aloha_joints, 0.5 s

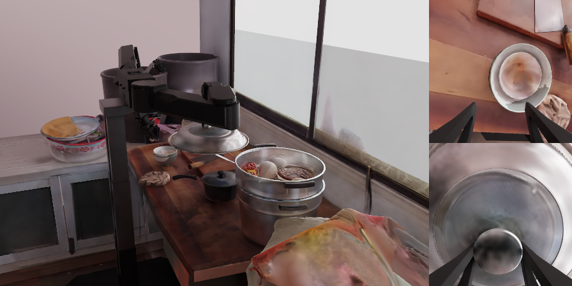R joints -89 59 85 -133 -93 9 78, 267 -159 403, 3 26 -96, 99 -11 0, 50. L joints -43 -104 -38 109 117 -5 19, 168 465 155, 43 -16 -89, 25 -93 29, 59. Camera -326 -1710 923, 35 87 -34, 93 -37 0
[-0.755, -1.816, -0.661, 1.903, 2.046, -0.088, 0.332, 0.59, -1.550, 1.023, 1.485, -2.328, -1.623, 0.155, 1.360, 0.50]

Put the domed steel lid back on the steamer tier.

[-0.727, -1.810, -0.677, 1.901, 2.031, -0.081, 0.310, 0.60, -1.600, 1.181, 1.532, -2.158, -1.631, 0.311, 1.355, 0.08]
